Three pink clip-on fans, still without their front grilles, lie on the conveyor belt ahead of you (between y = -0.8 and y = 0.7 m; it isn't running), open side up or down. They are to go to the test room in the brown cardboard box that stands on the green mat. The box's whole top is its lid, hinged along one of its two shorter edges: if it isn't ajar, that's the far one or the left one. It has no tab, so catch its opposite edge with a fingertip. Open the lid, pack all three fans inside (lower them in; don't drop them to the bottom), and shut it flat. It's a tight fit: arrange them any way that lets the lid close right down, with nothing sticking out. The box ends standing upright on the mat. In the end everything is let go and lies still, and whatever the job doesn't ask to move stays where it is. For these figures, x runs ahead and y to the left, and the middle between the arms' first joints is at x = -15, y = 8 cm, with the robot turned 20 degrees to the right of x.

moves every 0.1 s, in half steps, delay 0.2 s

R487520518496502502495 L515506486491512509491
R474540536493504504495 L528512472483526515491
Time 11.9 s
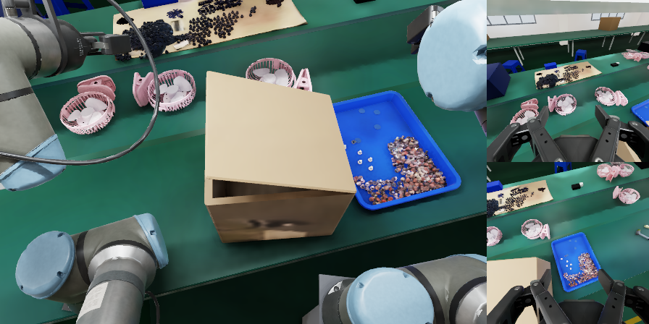C558 R575588355506588547599499489088 L428586375510554584599500488088

R452574565485506506486 L553518446473552525473
R442590579483508506491 L565524430467568528482
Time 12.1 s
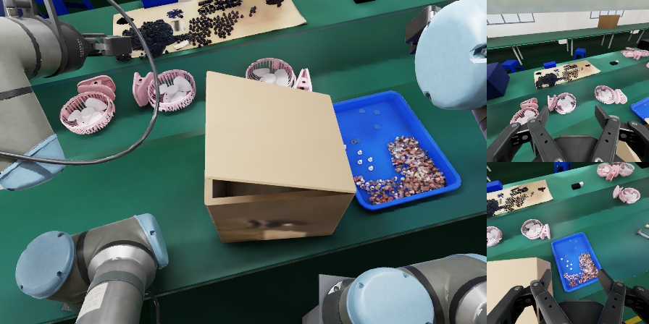C558 R574589357505588546599500489085 L429587374512557582599503484083

R434606590481510507483 L579526417467584528465
R434606590481510507491 L578528415470588524482
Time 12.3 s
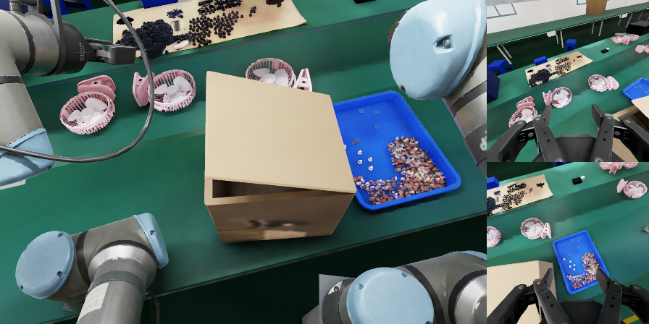C558 R570596363505591542599501487078 L434589369520565573594508467070

R436610589480512506484 L579526412475594513466
R436610589480512506492 L580526410478596505482
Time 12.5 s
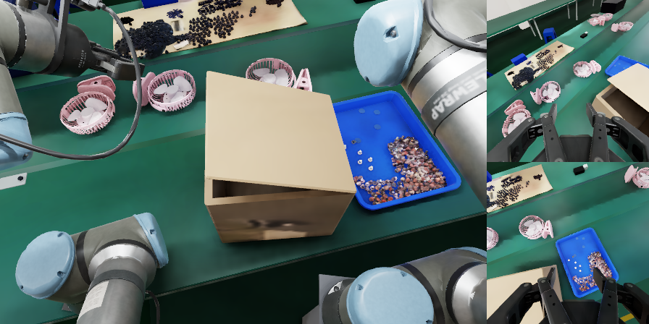C558 R563605371504593537599503483069 L441592361531575559581511442052

R436608589483512506484 L576524412485594492466
R437606591483512506492 L573522415491590487482
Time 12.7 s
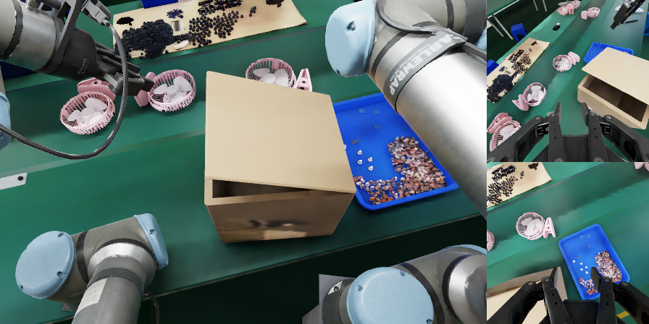C558 R558616379503595531598503480061 L448595353543580541560508420034

R437604591482512505485 L556516433496570484475
R434602595481512503492 L542510451499552485491
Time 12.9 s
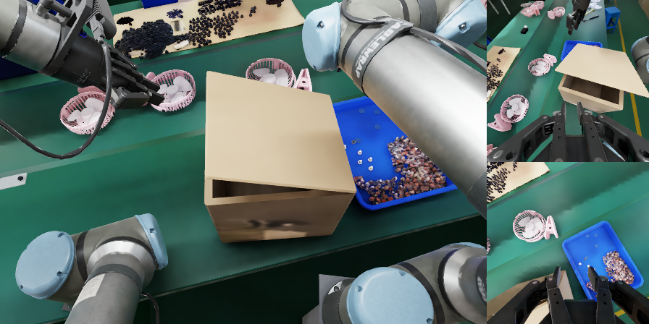C558 R552626387502597525597504476052 L455597345555581522534503406017

R430600596479510504485 L519504477500524491492
R429596597479510504492 L509500491500510496500
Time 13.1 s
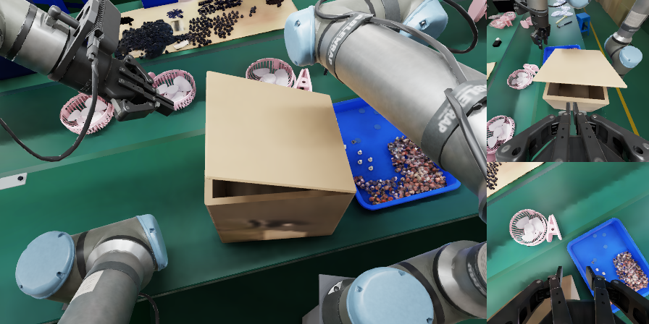C558 R546635395502598519596504472045 L461599339562578508512500401004

R430594596479510504486
R431594594479510504493
